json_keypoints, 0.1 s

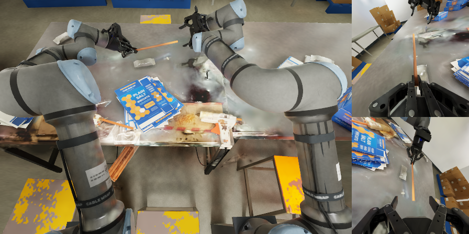R 901 -60 179, 28 74 -61, 77 21 61, 88. L 897 199 103, 35 -69 -63, -94 -23 -27, 13. Camera 77 -4 744, 51 -2 -86, -2 -100 1
{"right": {"points": [867.1, -149.0, 251.5, 859.5, -71.0, 145.8, 941.9, -48.6, 211.3]}, "left": {"points": [855.1, 281.5, 179.1, 881.4, 194.9, 98.6, 911.9, 202.3, 107.3]}}

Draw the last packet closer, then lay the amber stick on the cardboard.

{"right": {"points": [865.6, -150.3, 253.6, 858.5, -72.4, 147.9, 940.8, -50.1, 213.6]}, "left": {"points": [855.3, 282.2, 181.9, 887.5, 197.0, 103.1, 906.6, 201.6, 108.5]}}
